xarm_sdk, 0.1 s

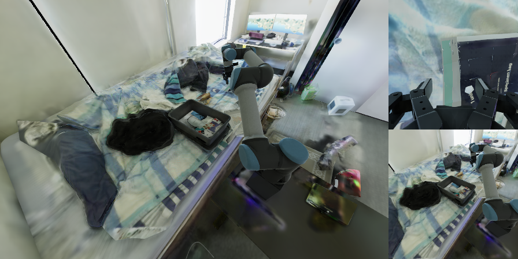R 648 -504 100, -35 1 -94, -94 0 35, 65. Camera 63 505 769, 48 -44 -76, -70 -71 -4
arm.set_servo_cartesian([648.4, -503.8, 100.3, 159.6, 0.4, -90.0])
arm.set_gripper_position(651)

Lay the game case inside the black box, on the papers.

arm.set_servo_cartesian([641.1, -503.0, 132.5, 160.8, 0.5, -89.1])
arm.set_gripper_position(653)
